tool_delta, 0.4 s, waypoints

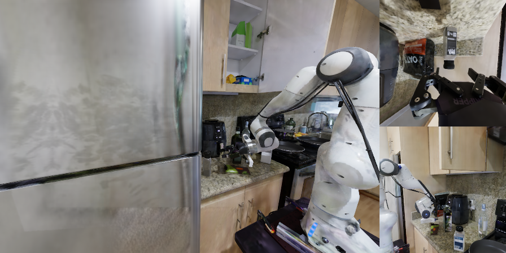R 205 336 736, -95 29 11, -11 0 -99, 88. Camera 499, 0 20 98, 100 1 0

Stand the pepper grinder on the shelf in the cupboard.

R488498584486501497484
